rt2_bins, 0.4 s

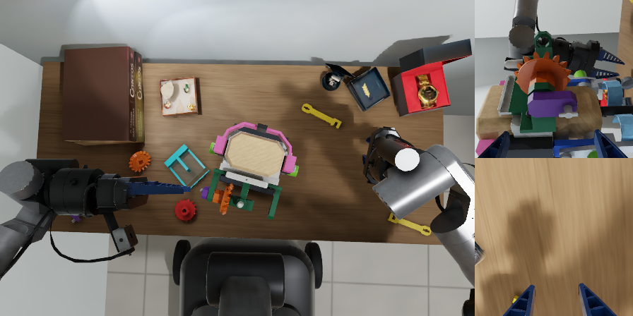R 366 -276 68, 27 -7 -96, -95 12 -28, 32. L 270 133 248, 0 -100 0, 2 0 -100, 59. Camera 292 5 858, 6 4 -100, 1 -100 -4

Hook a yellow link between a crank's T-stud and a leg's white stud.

0 142 140 125 143 139 114 174 128 128 128 128 128 128 103
